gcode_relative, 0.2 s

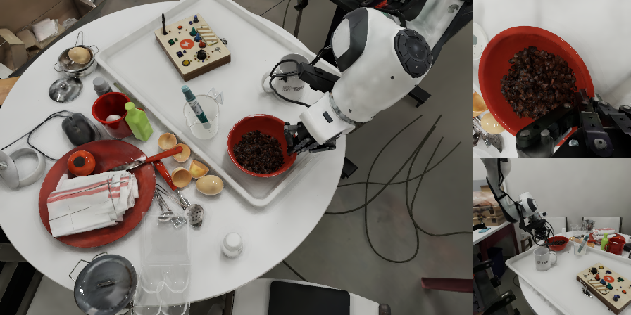R 593 221 47, 22 -26 -94, -62 71 -34, 4. Camera 920 393 684, -31 -34 -89, -75 66 0

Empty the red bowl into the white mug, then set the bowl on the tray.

G91 G1 X-0.2 Y-0.2 Z0.2 A0.0 B0.0 C0.0 S0.0
